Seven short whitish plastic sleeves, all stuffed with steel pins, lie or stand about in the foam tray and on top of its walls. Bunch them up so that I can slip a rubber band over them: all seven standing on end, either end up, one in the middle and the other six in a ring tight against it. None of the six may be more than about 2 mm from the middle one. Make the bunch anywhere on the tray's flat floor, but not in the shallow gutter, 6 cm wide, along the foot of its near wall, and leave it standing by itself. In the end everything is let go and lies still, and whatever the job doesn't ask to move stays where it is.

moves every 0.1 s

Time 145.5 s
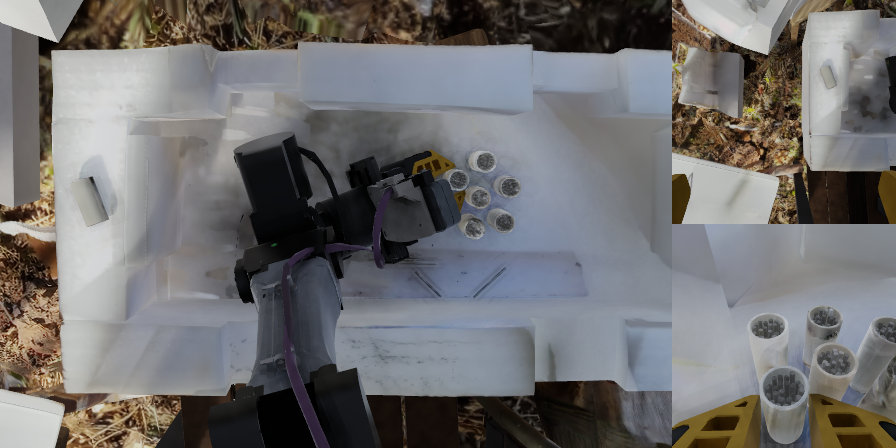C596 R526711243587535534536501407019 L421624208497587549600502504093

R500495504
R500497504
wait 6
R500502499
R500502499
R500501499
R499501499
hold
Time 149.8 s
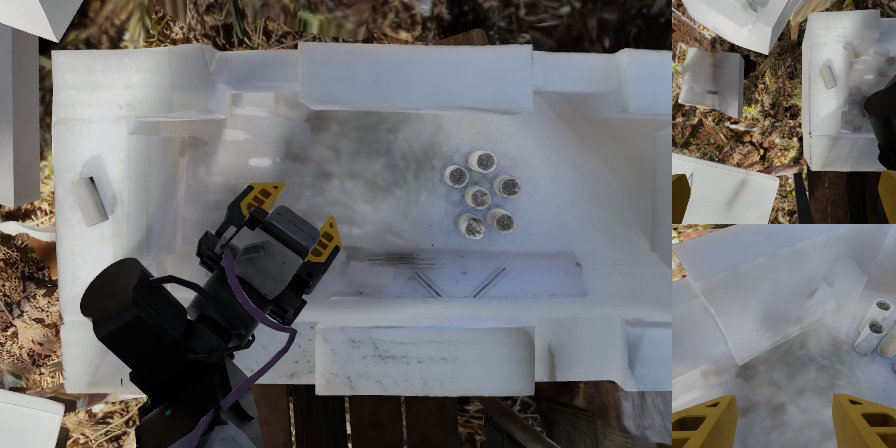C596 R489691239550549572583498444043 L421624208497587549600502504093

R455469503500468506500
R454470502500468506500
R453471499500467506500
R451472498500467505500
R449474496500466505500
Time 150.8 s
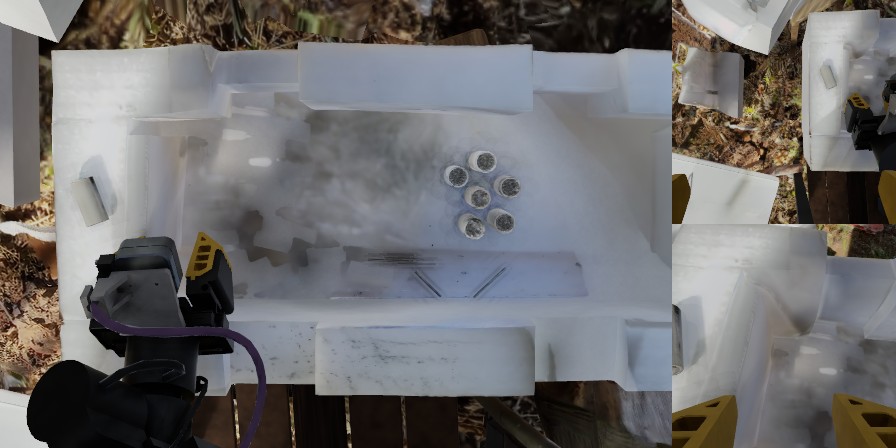C596 R459684231495560580600497509043 L421624208497587549600502504093

R462477507504481507500
R462475510505482507500
R463475511505484507500
R466479510505485506500
R472483508504488506500
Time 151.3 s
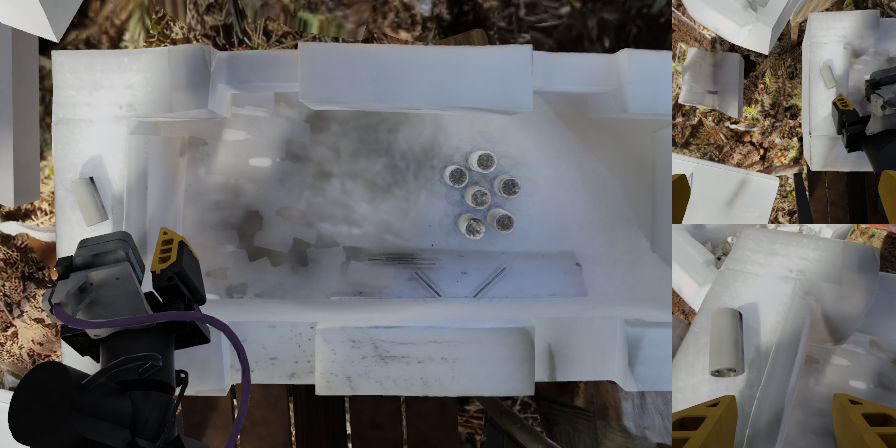C596 R451682232483561577597499523043 L421624208497587549600502504093

R475485508504490506500
R476484509505490506500
R474482511505490506500
R473482511505490506500
R473481512505490507500
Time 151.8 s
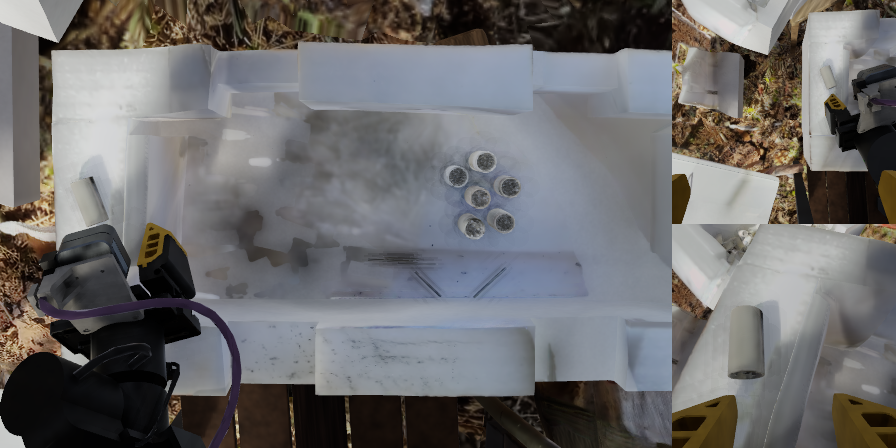C596 R447683232479562575596499528043 L421624208497587549600502504093

R477481510505491506500
R480482508505492506500
R482481508505493506500
R483481508505494506500
R483481508505494506500
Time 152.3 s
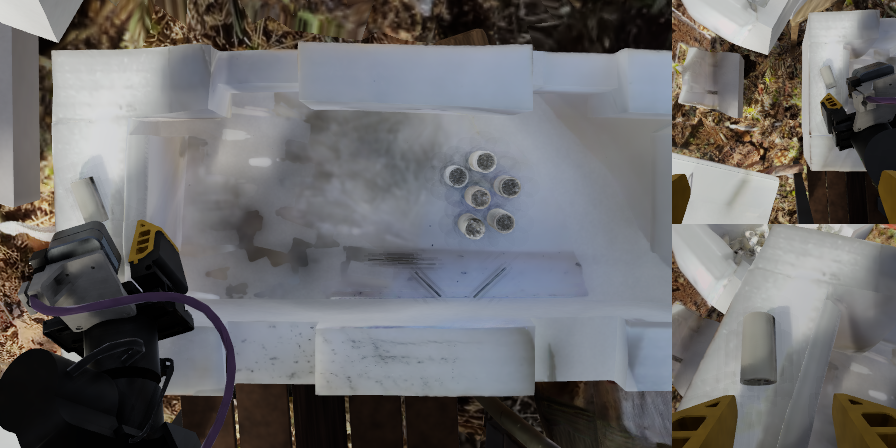C596 R446683232477562575595499530043 L421624208497587549600502504093

R484482507505494506500
R486484506505495506500
R490488505504497504500
R494491504503498503500
R497493502502499502500
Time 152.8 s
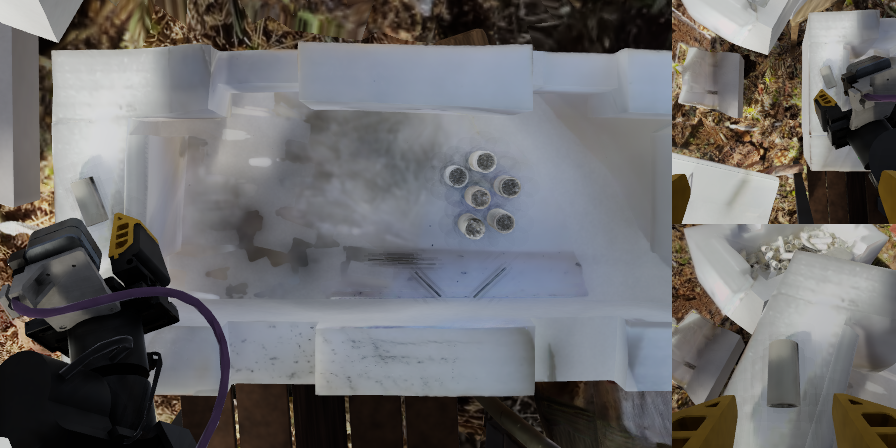C596 R442679234470559575594502535043 L421624208497587549600502504093

R499497501
hold
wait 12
R501504503
R501508506500502500500
R501509506
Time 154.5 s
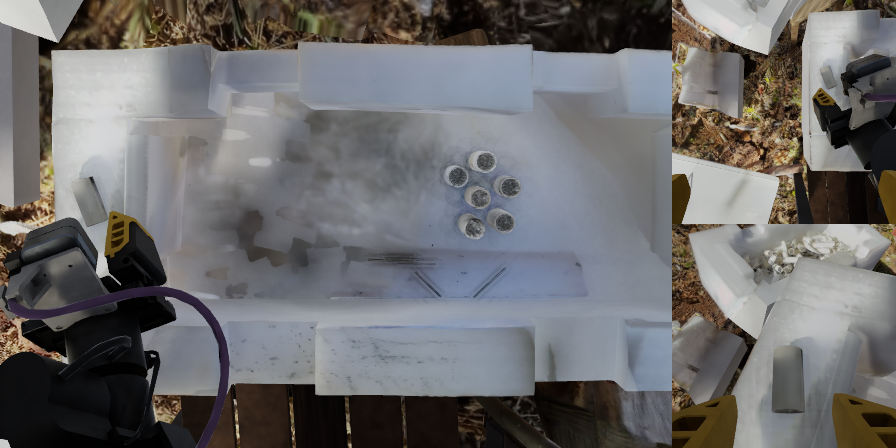C596 R441678234469557576593503536043 L421624208497587549600502504093

R500512508
R500515508
R501515509500502499500
R500513510
R500511510500502500500
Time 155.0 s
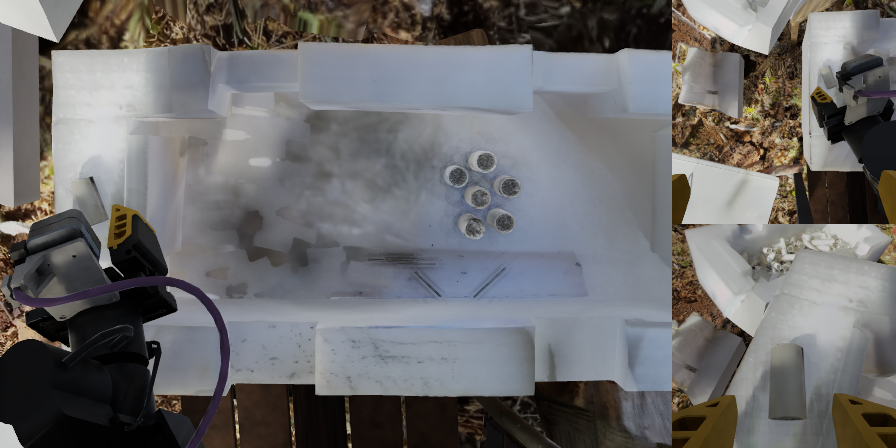C596 R441682236470558576594503535043 L421624208497587549600502504093

R500511511
R500509510
R499507508
R500505506
R500504506
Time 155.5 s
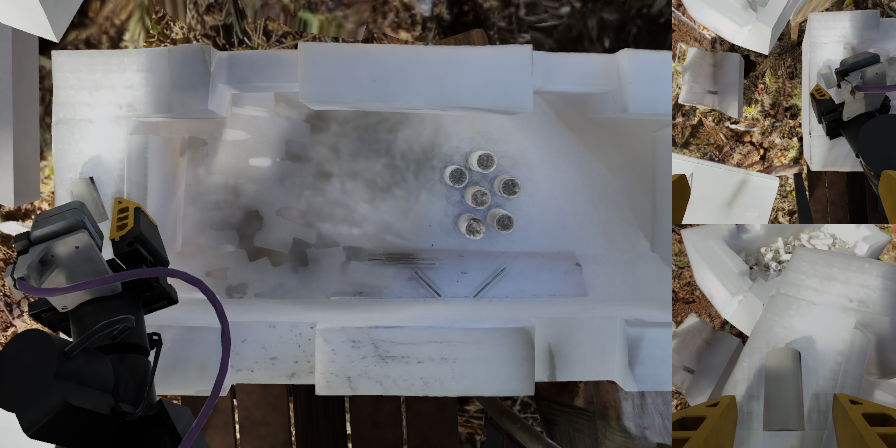C596 R441683237470558576594503534043 L421624208497587549600502504093

R500505505
R500505505
R500505504
R500503502
hold
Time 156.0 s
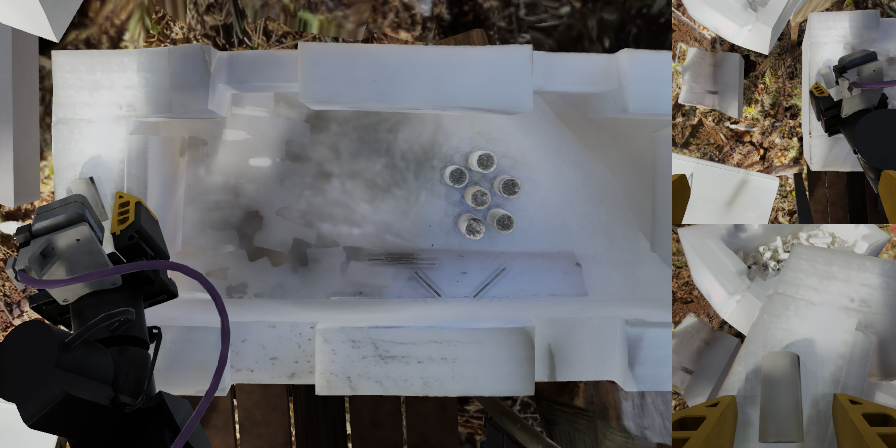C596 R441685238471558576594503534043 L421624208497587549600502504093

hold
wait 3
R500502499
R499504499
R499504499
R499504499
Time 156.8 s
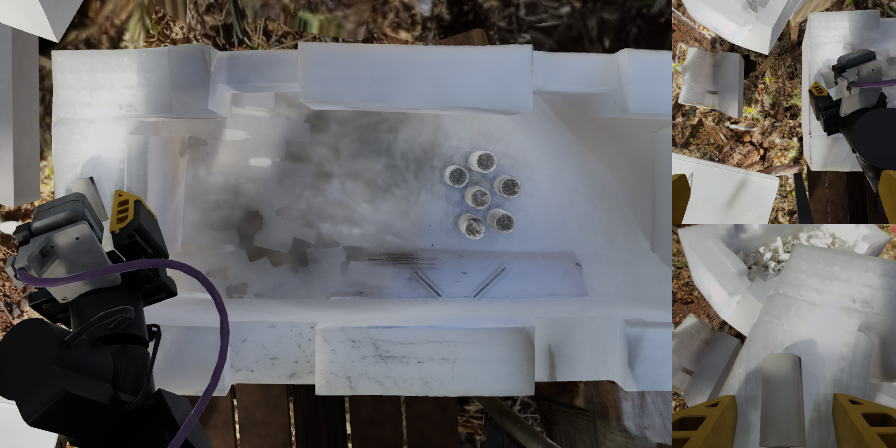C596 R440685238471558576594503534043 L421624208497587549600502504093

R500502498500501500468
R500500499500501500468
R500500499500501500483
R500501499500501500493
R501501499500501500493
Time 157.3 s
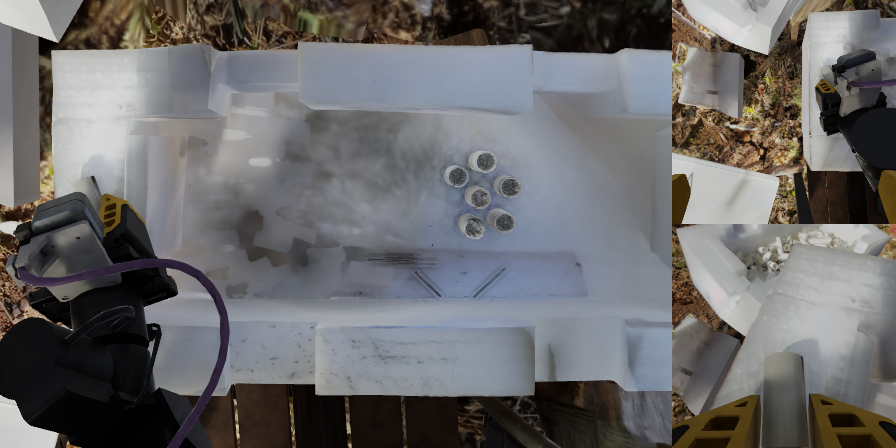C596 R440685239471558576594503534019 L421624208497587549600502504093

R501501499500501500493
R503491499499500500490
R504482499499498500490
R516475497494492498490
R526468495489486496490
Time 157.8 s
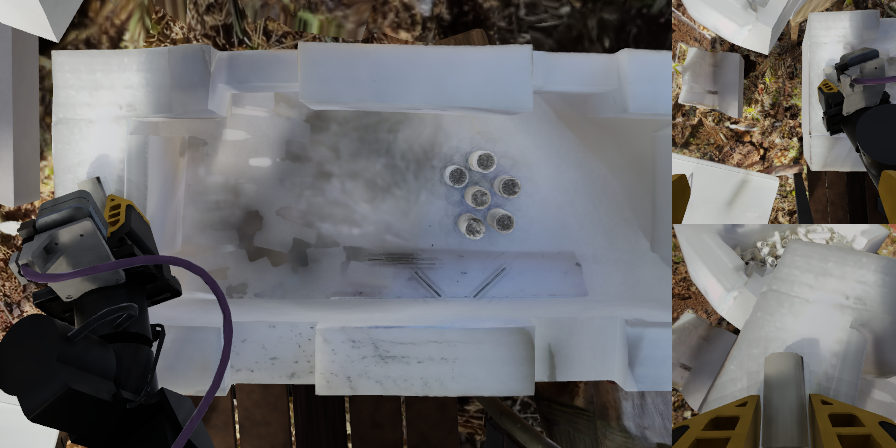C596 R443684239471561574594503534019 L421624208497587549600502504093

R534468494486481494490
R532475490484476493490
R528493481481473491490
R526508475478471489490
R524513472477470488490
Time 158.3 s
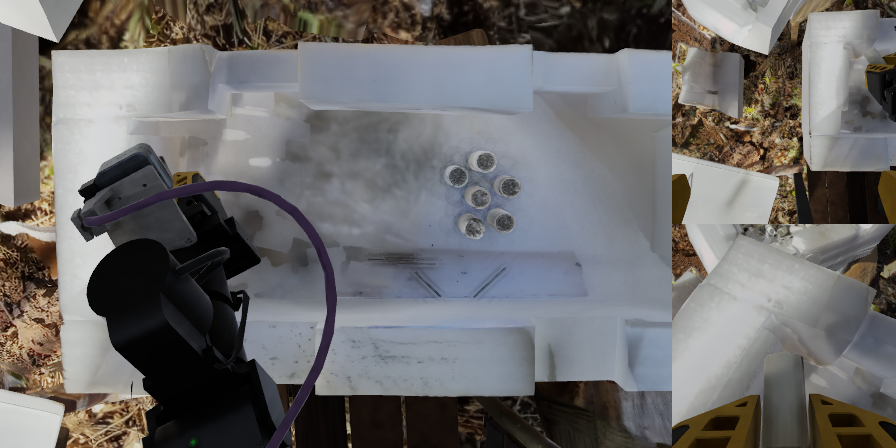C596 R460677242467574558587500549019 L421624208497587549600502504093

R522511474478470489490
R520515475479471488490
R521523473477471488490
R522527470477472486490
R523525470477473486490
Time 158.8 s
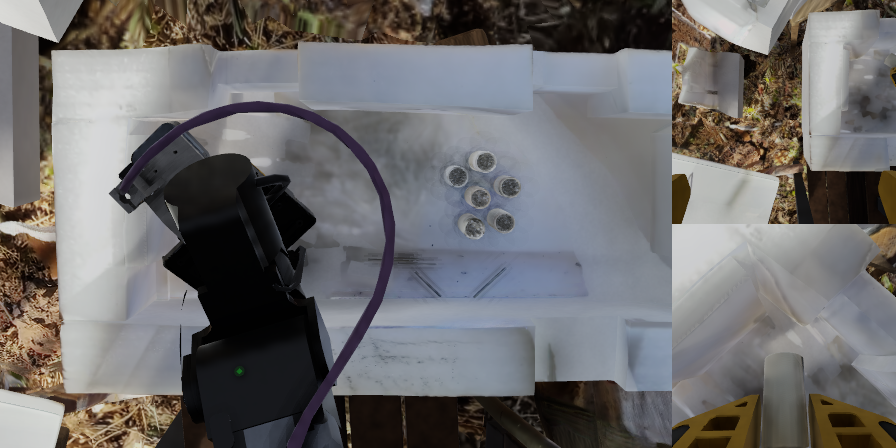C596 R471681240470589535572497570019 L421624208497587549600502504093

R523522471479473486490
R523519472479474486490
R525520472480474485490
R528519471480475483490
R530519471481476482490
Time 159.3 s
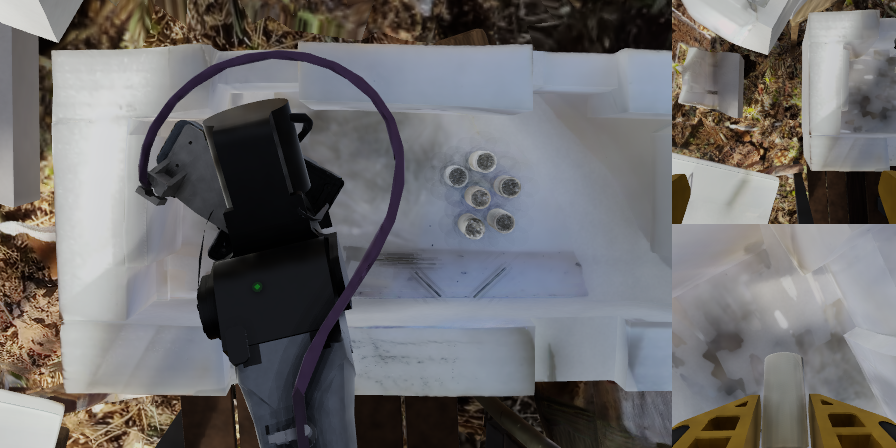C596 R481688239482597515551496586019 L421624208497587549600502504093

R531518472481477481490
R532518472482477480490
R533517473482478480490
R535516473483478479490
R536515474484478479490
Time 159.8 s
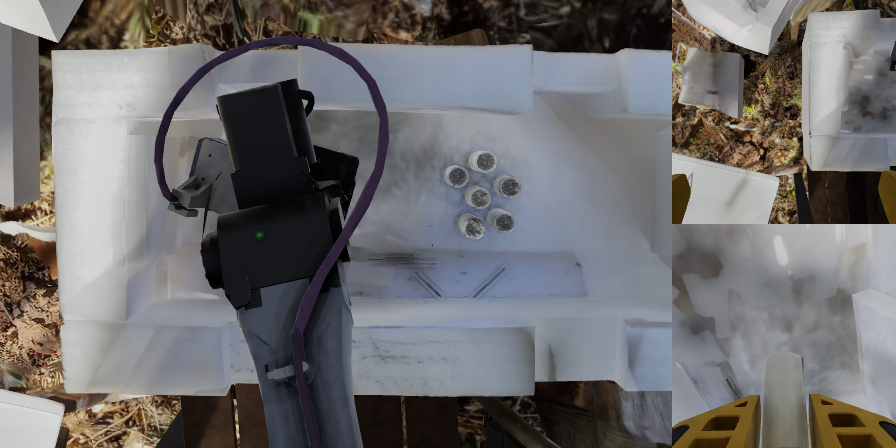C596 R492694237505600504528494596019 L421624208497587549600502504093

R536514475485478479490
R536514475486478478490
R536516474486479478490
R536519474487480478490
R533518477489482480490
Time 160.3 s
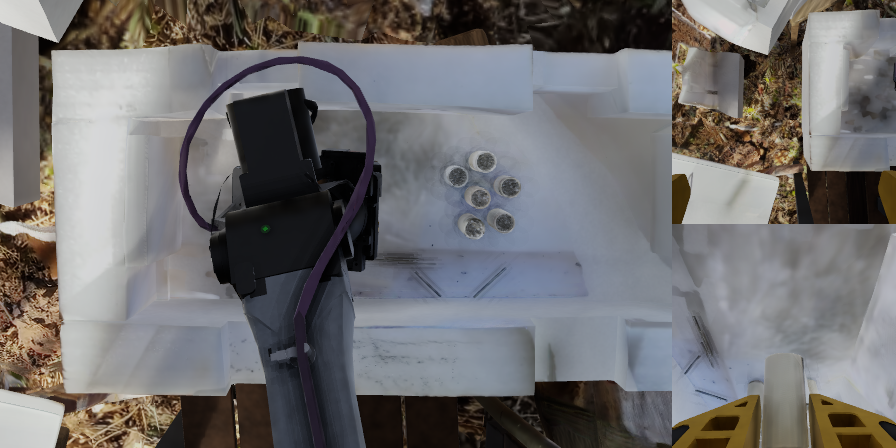C596 R504698236529595504505494600019 L421624208497587549600502504093

R531516480490483481490
R529513483492484483490
R527511484493485484490
R526510485493486484490
R526508486494487485490
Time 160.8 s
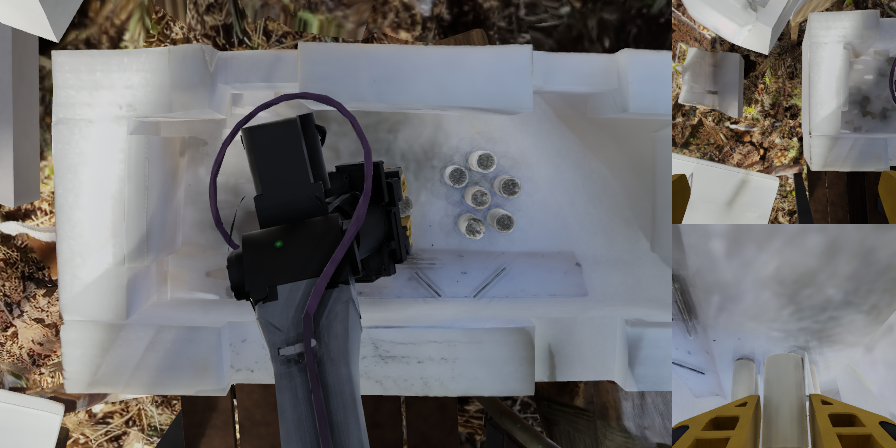C596 R513702235546588510487495599019 L421624208497587549600502504093

R526509488495488486490
R525511487495489488490
R520508488495491490490
R516507490494494493490
R513507491494496495490
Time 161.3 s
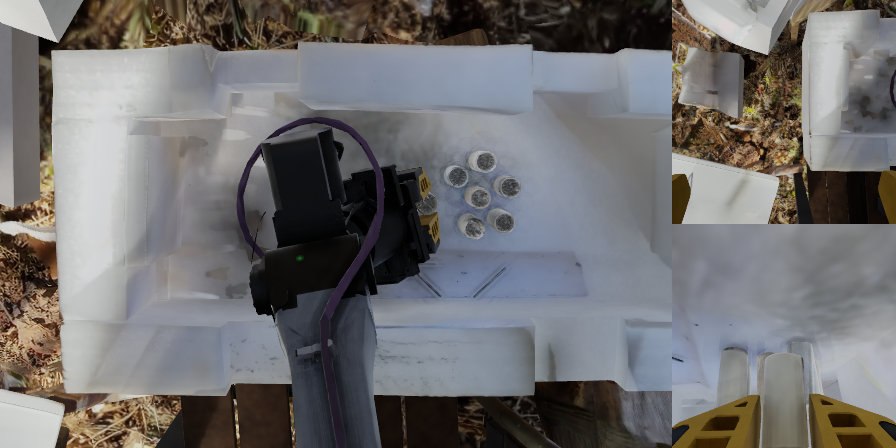C596 R519705236554583516478495597019 L421624208497587549600502504093

R513510488493497497490
R513513485491497497490
R511514482490497497490
R510515481490498497490
R510515481490498498490
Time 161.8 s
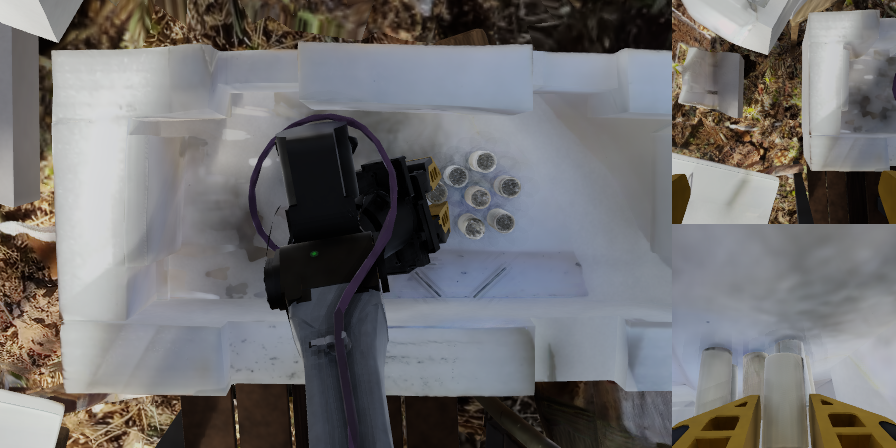C596 R522707238554582519477493597019 L421624208497587549600502504093

R510515481490498498490
R508513480490498498490
R506511479490498498490
R504509479490498498490
R504509479490498498490
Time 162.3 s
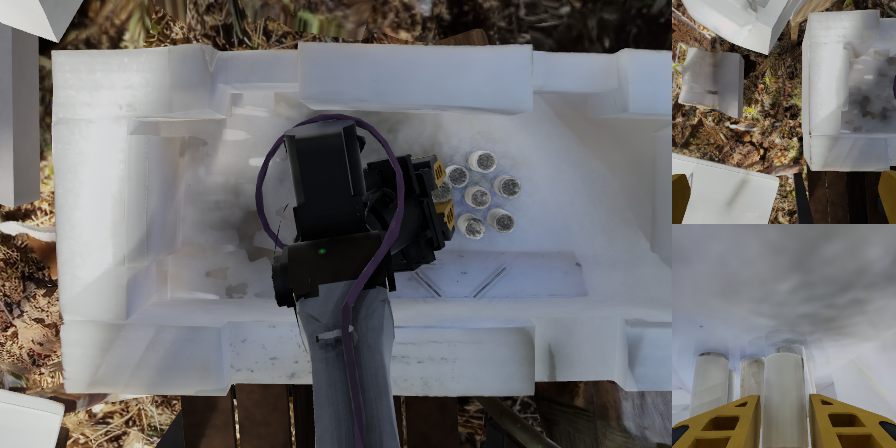C596 R523708238554582519477493597019 L421624208497587549600502504093

R505509479489498498490
R505509479489498498490
R504507481491499498490
R504505484492500499490
R503502488494500499490
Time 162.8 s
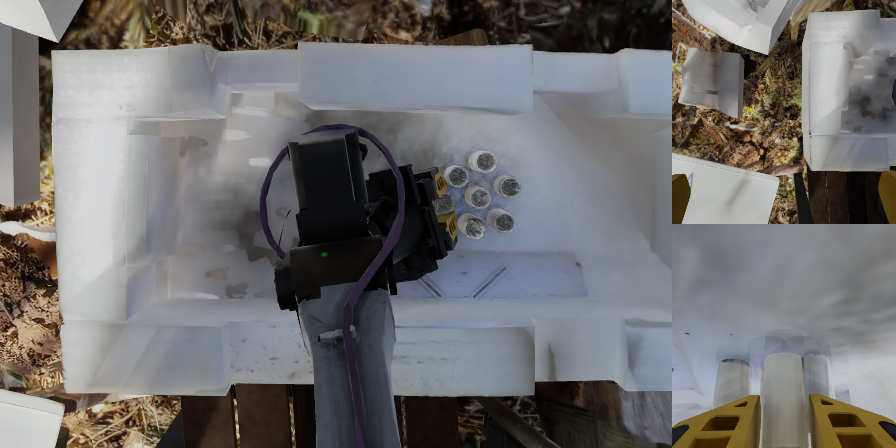C596 R524710235555582516476498597019 L421624208497587549600502504093

R502501493496500499490
R500500496
hold
hold
hold
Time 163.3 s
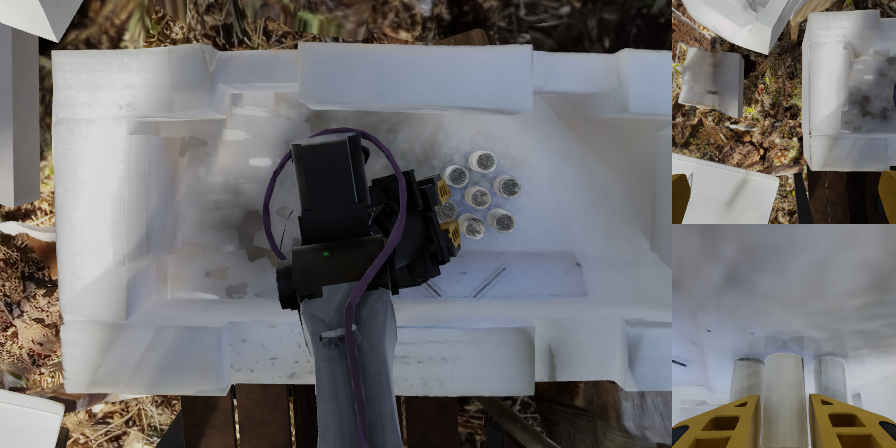C596 R524710233556582512476502597019 L421624208497587549600502504093

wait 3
R500503502
R501507502
R500506502
R500503503
R499501505503500501514
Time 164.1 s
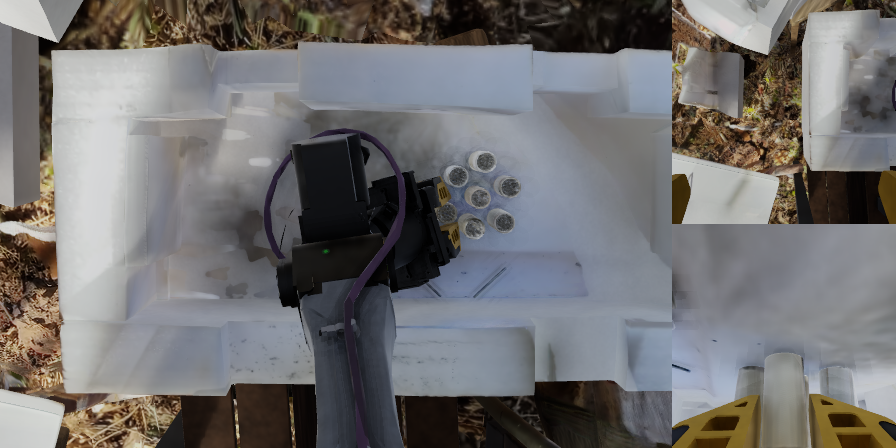C596 R525711232557582511476504597020 L421624208497587549600502504093

R499501505503500501511
R499501505503500501508
R499501505503500501500
R499501504
R499501503
